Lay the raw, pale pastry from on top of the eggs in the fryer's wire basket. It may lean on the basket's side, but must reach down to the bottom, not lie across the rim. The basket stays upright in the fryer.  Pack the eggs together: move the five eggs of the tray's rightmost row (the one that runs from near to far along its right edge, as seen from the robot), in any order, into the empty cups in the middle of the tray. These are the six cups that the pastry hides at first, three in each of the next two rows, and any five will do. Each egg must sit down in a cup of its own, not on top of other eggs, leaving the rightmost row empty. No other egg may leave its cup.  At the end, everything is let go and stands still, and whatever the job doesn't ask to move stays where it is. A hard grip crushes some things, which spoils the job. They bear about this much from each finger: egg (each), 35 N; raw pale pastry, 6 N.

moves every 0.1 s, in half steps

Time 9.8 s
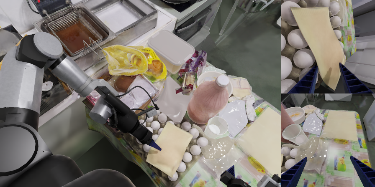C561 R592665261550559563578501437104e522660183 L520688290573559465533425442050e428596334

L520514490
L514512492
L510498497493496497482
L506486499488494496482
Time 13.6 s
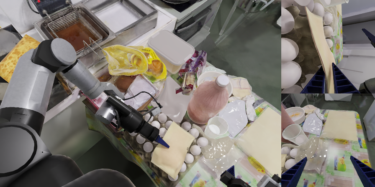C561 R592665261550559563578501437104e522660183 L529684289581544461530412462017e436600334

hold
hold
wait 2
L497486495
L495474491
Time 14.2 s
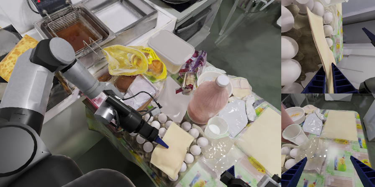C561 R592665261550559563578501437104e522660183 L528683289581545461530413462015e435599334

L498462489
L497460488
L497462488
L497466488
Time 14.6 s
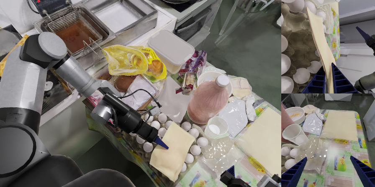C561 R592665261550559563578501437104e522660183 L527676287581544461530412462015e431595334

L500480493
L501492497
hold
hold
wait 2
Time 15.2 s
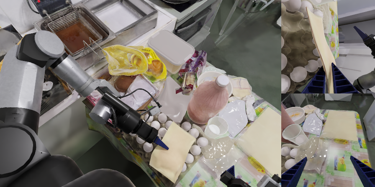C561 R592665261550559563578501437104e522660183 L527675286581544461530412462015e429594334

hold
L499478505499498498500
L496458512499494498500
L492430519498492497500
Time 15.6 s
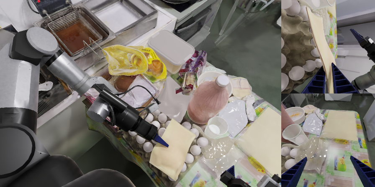C561 R592665261550559563578501437104e522660183 L526669288582543463530412464015e425591334

L489410521497490495500
L487402524499490491500
L486402523498488492500
L481406530499486494500
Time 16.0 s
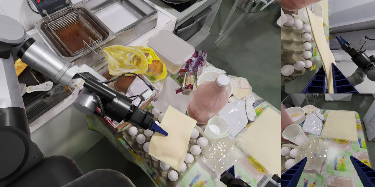C561 R592665261550559563578501437104e522660183 L523649294587539471529410469015e412580329

L476408538500486496500
L465414551501484495500
L460416561501480495500
L449424575502476496500
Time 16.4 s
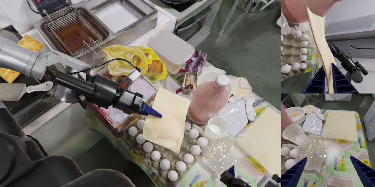C561 R592665261550559563578501437104e522660183 L516632305592536482531409474015e395572318

L439422590505472497500e415468413
L427428604503468498500e426456404
L427442600504472500500
L427452597503472501500
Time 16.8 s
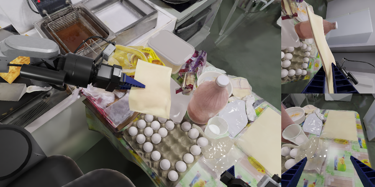C561 R592665261550559563578501437104e522660183 L502617325594534502534408480015e382564301

L426458602502470503500
L422466600502472503500
L417470603502472503500
L412478606500470504500
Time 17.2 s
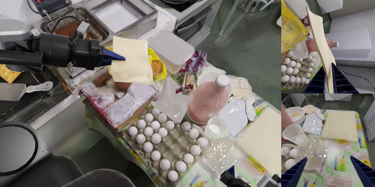C561 R592665261550559563578501437104e522660183 L485610345591536522539409488015e379558289

L409484605500470507500
L408492604498472508500e515472486
L406496605501472509500
L404498604498470508500
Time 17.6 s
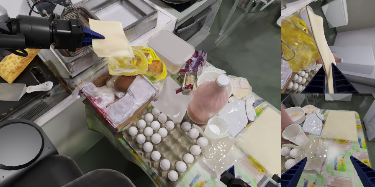C561 R592665261550559563578501437104e522660183 L467608367582541539546411497015e381554287

L403498602498470508500
L404506604499472510500
L405512603497474511500
L407518598497474514500
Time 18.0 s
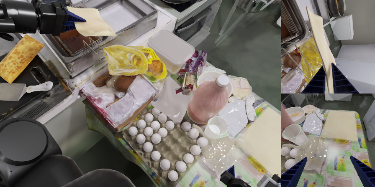C561 R592665261550559563578501437104e522660183 L448609387570547554551414509015e384553292

L412522594499476517500
L417532591500478519500e513520546
L418540589499480522500e512528551
L423540586499482522500
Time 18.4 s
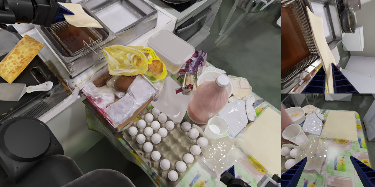C561 R592665261550559563578501437104e522660183 L431617406554557562560422519015e388556301

L425542582497482523500
L445532561498486515500
L460522542500492512500
L478510522500496507500
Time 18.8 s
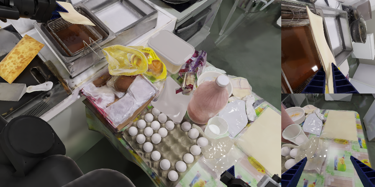C561 R592665261550559563578501437104e522660183 L421623417543563565566429525015e391560309

L492502507
L497498502
L496500500
L496500500
L496500500
hold
L500516500498498504500
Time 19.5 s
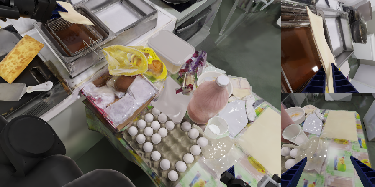C561 R592665261550559563578501437104e522660183 L421623417541563565566430526015e392561310

L504534500494498506500
L517558497491498508500
L517572497490496511500
L520572498490496511500
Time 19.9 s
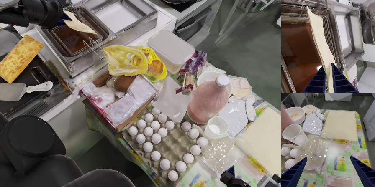C561 R592665261550559563578501437104e522660183 L422635417534570562570437533015e393564313

L518566499489498509500
L515558502491500508500
L510554506491500508500
L508542505494500506500
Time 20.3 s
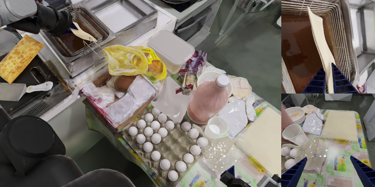C561 R592665261550559563578501437104e522660183 L424648417529577557574444537015e395570317

L505530504
L500522504
L500522500
L500514500
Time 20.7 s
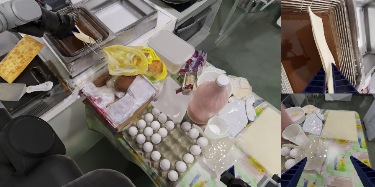C561 R592665261550559563578501437104e522660183 L425652418529577557574445537015e396572319

L502506499
hold
hold
hold
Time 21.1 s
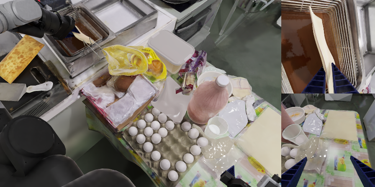C561 R592665261550559563578501437104e522660183 L425652418529577557574445537015e396572319

hold
hold
hold
L502500499500500500511
L502500499500500500511
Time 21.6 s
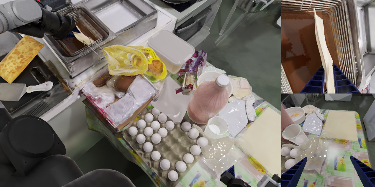C561 R592665261550559563578501437104e522660183 L425652418529577557574444538022e395572319

L498498497500500500523
L494496494500500500517
L488492488498500501521
L488488484498500501513
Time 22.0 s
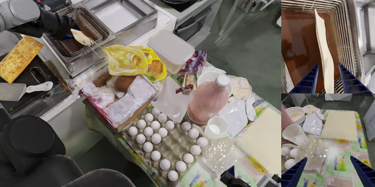C561 R592665261550559563578501437104e522660183 L423651416529577557574444538050e395570317

L488482479500500500517
L488478477500500500511
L488472477500500500506e476486472
L490468476e473490470
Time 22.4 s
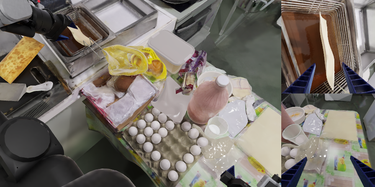C561 R592665261550559563578501437104e522660183 L421646412528577557574445538064e391566312

L503450477507502496500
L507438480510502494500
L514426480512500493500
L521414481516500492500
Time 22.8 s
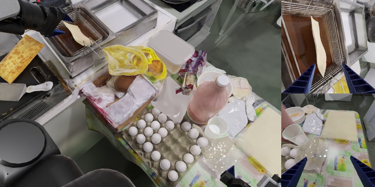C561 R592665261550559563578501437104e522660183 L422632408532571563571438534064e387561304

L518430483513502495500
L513454487510502497500
L509478495
L503492498e492506495
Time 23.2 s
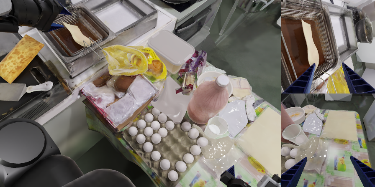C561 R592665261550559563578501437104e522660183 L424623406534566567569434530064e385557298

Le493508500
hold
hold
L501504497
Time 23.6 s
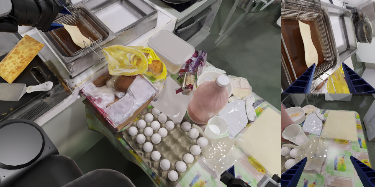C561 R592665261550559563578501437104e522660183 L424623406534566567569434529064e384558298

hold
hold
hold
hold
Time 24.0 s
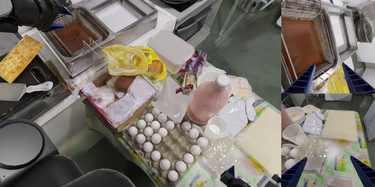C561 R592665261550559563578501437104e522660183 L424623406534566567570435529064e384558298

hold
R482504497492502507460
R463508496483504515460
R433508501474506523471e559484537
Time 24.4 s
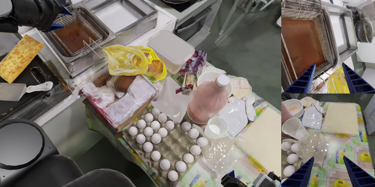C561 R586667260546569556576502435067e528658186 L424623406534566567570435529064e384558298

R411512499465506530490e711404456
R405516505466504525500
R398536489457508526500e733310489
R389552485458514523500e668334540
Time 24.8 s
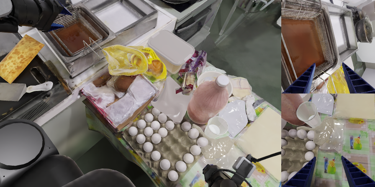C561 R567668265533583545575506434062e557642185 L424623406534566567570435529064e384558298

R394558482463518515500e605370575
R399554495472516507500e550418591
R407544516485506502500e507462594
R421538524494502501500
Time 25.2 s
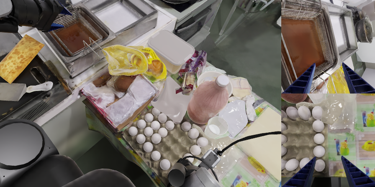C561 R547678266531591529568501426062e567627201 L424623406534566567570435529064e384558298

R437538519
R459538513
R476536510e499488522
R489522504e507482512
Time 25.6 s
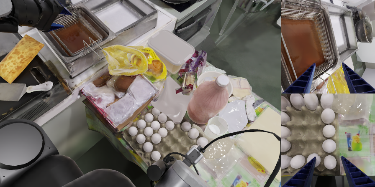C561 R538686269530591528568501426062e564629207 L424623406534566567570435529064e384558298

R503504501
hold
hold
R508514502
R514530508
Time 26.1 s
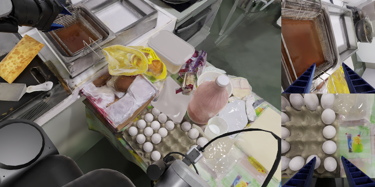C561 R539687270530591528568500427062e565627208 L424623406534566567570435529064e384558298

R516536507e511484498
R516536507e513478502
R517530509
R513528506
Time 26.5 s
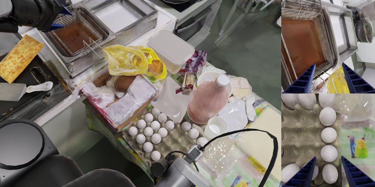C561 R542694272530591528568500426062e566626207 L424623406534566567570435529064e384558298

R510524506
R508524505
R504516502498500501469e506488506
R500508500498500501469e507484508
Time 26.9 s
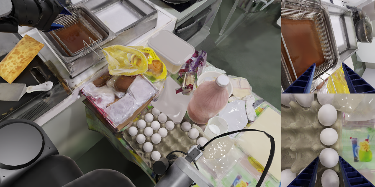C561 R543698273530591528568500426046e566625208 L424623406534566567570435529064e384558298

R504500502500500500482
R503500501500502500488
R504500500500502500488
R504498500500500500488
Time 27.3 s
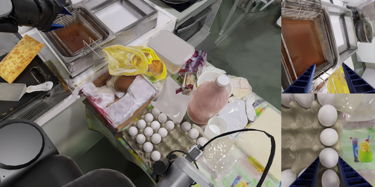C561 R543698273529592528568500426044e566624208 L424623406534566567570435529064e384558298

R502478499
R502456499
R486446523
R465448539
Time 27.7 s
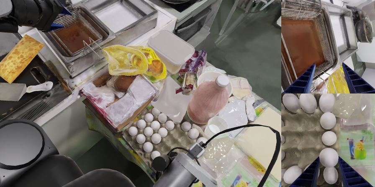C561 R542690275530591527567499426040e566622212 L424623406534566567570435529064e384558298

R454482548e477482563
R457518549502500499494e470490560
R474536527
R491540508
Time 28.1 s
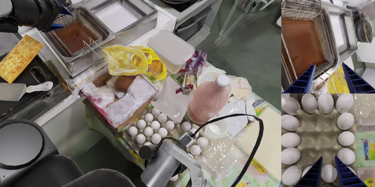C561 R536693282531591528567500426031e562620221 L424623406534566567570435529064e384558298

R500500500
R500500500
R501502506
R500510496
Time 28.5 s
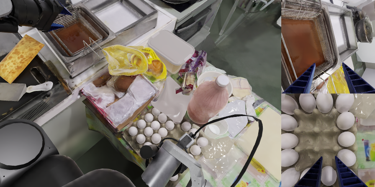C561 R536694282531591528567500426031e562621221 L424623406534566567570435529064e384558298

R497502499
hold
R496488498
R497474495
R500464484502500499530
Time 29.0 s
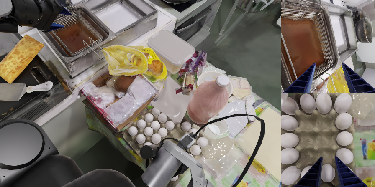C561 R536690281531591527567499426037e563619220 L424623406534566567570435529064e384558298

R503462470502500499530
R506476455501498502518e532462476
R510488447e536460467
R510494454
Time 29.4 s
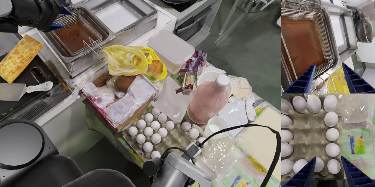C561 R539686272531591528567500426061e568614215 L424623406534566567570435529064e384558298

R503498466
R499500482
R497500495e503490498
Re504490502
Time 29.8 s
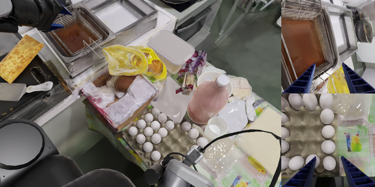C561 R539686269531591528567500426061e570612213 L424623406534566567570435529064e384558298

hold
hold
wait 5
R504516502
R509534507
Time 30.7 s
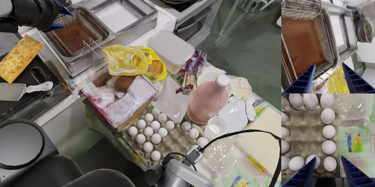C561 R539688270531591529567500426061e570613213 L424623406534566567570435529064e384558298

R512542509
R511542510
R510536508
R509532507
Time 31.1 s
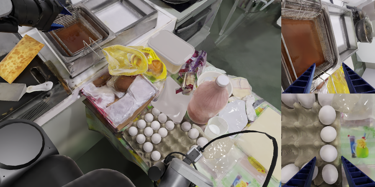C561 R542695271531591528567500426061e569616212 L424623406534566567570435529064e384558298

R508528509
R507526508
R505516504498500501470
R501508502498500501470
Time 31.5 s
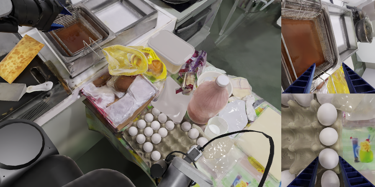C561 R543699273530591528567500426047e568617212 L424623406534566567570435529064e384558298

R499502503500500500482
R500502500500500500487
R500502500500500500487
R498502501500500500487
R498484501
R500468500
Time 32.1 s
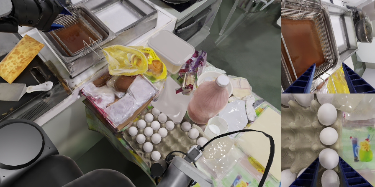C561 R543698272530591527567500426044e568616213 L424623406534566567570435529064e384558298

R496450509
R489442516
R470462536
R455488553
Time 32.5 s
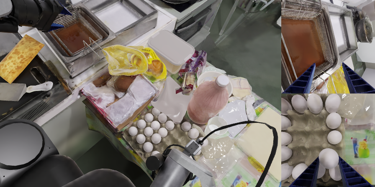C561 R538690277530591528567500426044e567614217 L424623406534566567570435529064e384558298

R465518542
R481536527
R493540509
R497532502
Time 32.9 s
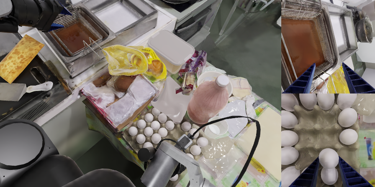C561 R535696282530591528567500426044e562617222 L424623406534566567570435529064e384558298

R500524500
R500522500
R500512500
R498504501
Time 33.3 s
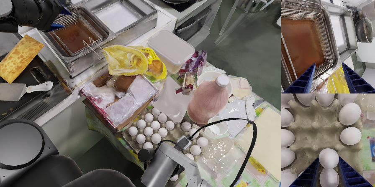C561 R535699282530591527567500426044e562619222 L424623406534566567570435529064e384558298

hold
hold
hold
R500500500500500500518
R500498500500500500518
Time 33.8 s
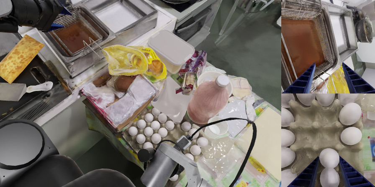C561 R534699282530591527567500426054e562619222 L424623406534566567570435529064e384558298

R499494498500500500513
R496492498
R494478494
R490464492
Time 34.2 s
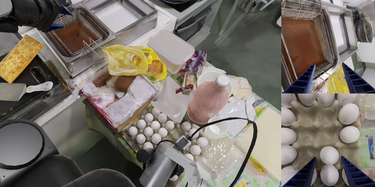C561 R533696281530591527567500426061e562617222 L424623406534566567570435529064e384558298

R506454490
R522450487
R552462485
R568474485
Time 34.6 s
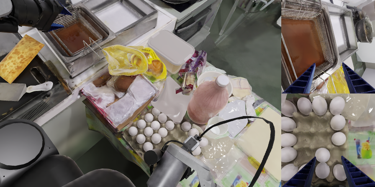C561 R541688278530591528567500426061e567612218 L424623406534566567570435529064e384558298

R560484487e532468460
R539490491
R520494495
R505498497
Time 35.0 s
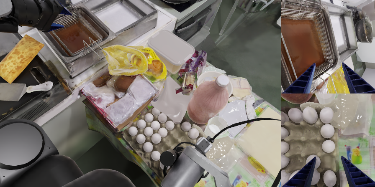C561 R548686277531591527567500426061e571609213 L424623406534566567570435529064e384558298

hold
hold
R505514504
R510530508
R513542506
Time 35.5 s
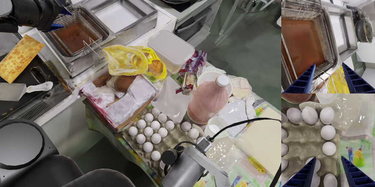C561 R549690278530591528567500426061e570610213 L424623406534566567570435529064e384558298

R511542507
R511536507
R510530506
R510528506
